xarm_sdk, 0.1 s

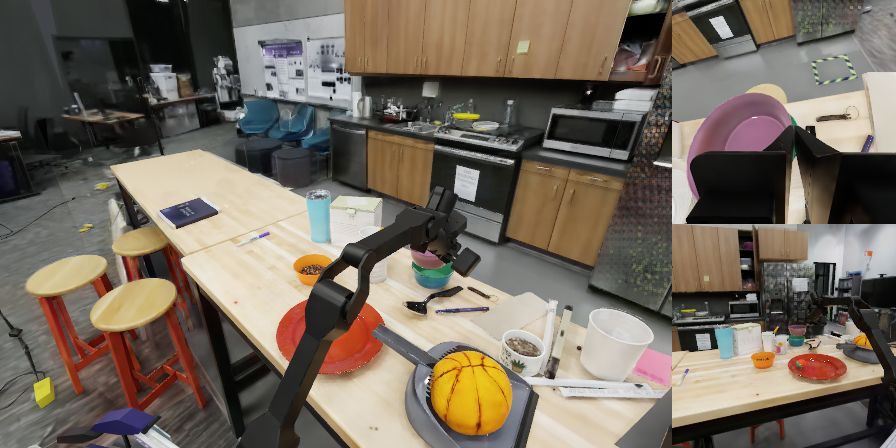R 628 19 140, 77 6 -63, -12 -96 -24, 0. Camera -121 -329 613, 63 64 -44, 70 -71 -4
arm.set_servo_cartesian([627.6, 19.5, 139.5, -159.1, -47.3, -22.7])
arm.set_gripper_position(0)

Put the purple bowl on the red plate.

arm.set_servo_cartesian([601.4, 19.3, 136.7, -159.1, -47.3, -21.7])
